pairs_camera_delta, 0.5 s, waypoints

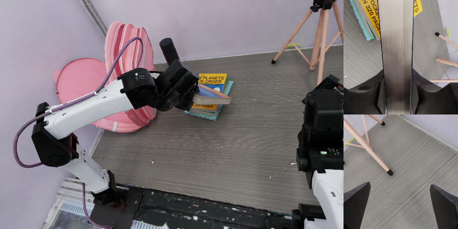R 427 -28 521, 76 -52 38, 64 67 -37, 86. L 67 -64 666, 29 -23 93, 31 -90 -32, 25. Camera 702, -33 -59 -74

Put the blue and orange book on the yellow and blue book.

R: position x=+0 y=+0 z=+0 | L: position x=+19 y=-72 z=+36 rotation rx=+3.9 ry=-1.8 rz=-12.7 grip=-25
